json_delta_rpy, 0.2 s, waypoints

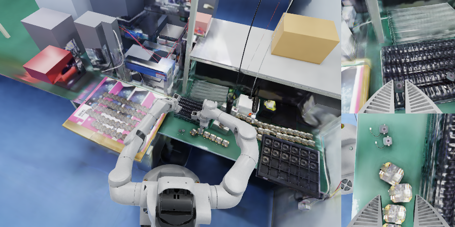R 582 -211 72, 6 0 -100, 97 -25 6, 66. L 750 -36 127, 55 -31 -77, -49 -87 0, 19. Camera -145 30 1332, 57 0 -82, 3 -100 2

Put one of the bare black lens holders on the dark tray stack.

{"right": {"position": {"x": 6.7, "y": -3.4, "z": -6.3}, "rotation": {"roll": -0.5, "pitch": 0.5, "yaw": 1.7}, "grip": 0.57}, "left": {"position": {"x": 11.2, "y": -3.5, "z": 4.2}, "rotation": {"roll": 0.3, "pitch": -0.5, "yaw": -0.9}, "grip": 0.05}}
